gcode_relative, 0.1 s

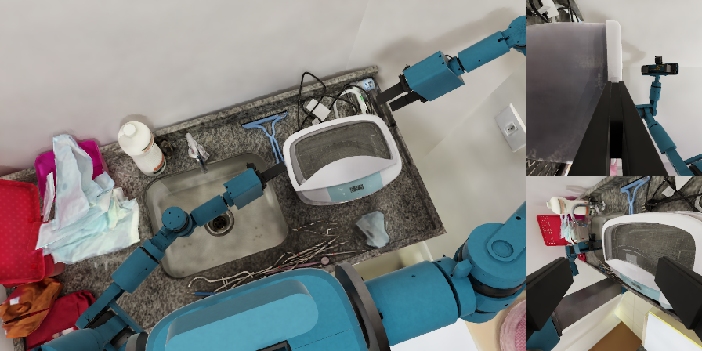R 415 -460 324, 4 77 -64, -3 -64 -77, 70. L 389 -187 162, 23 -97 6, -1 6 100, 0. Camera 58 -28 1241, 29 -9 -95, -31 -95 0

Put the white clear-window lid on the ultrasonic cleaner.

T1 G91 G1 X0.0 Y0.0 Z0.0 A0.0 B0.0 C0.0 S70.3
T2 G91 G1 X0.2 Y-3.9 Z0.2 A-0.1 B0.2 C0.0 S0.0
